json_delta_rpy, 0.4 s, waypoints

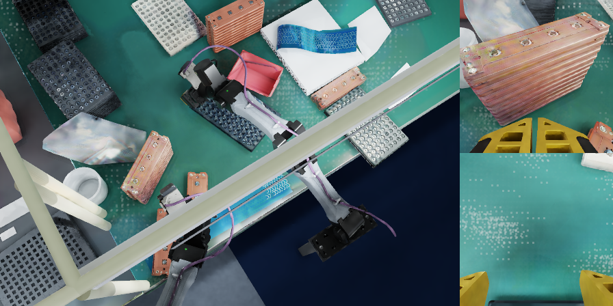R 653 -155 53, 65 25 -72, 36 -93 0, 65. L 354 95 157, 91 8 -42, 9 -100 -1, 0. Camera 58 72 1349, 25 -16 -96, -53 -85 0

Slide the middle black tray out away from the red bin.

{"right": {"position": {"x": 6.3, "y": 1.8, "z": -41.7}, "rotation": {"roll": -0.8, "pitch": 2.5, "yaw": -1.0}, "grip": 0.71}, "left": {"position": {"x": -0.1, "y": 0.1, "z": -0.1}, "rotation": {"roll": 0.1, "pitch": 0.0, "yaw": 0.0}}}
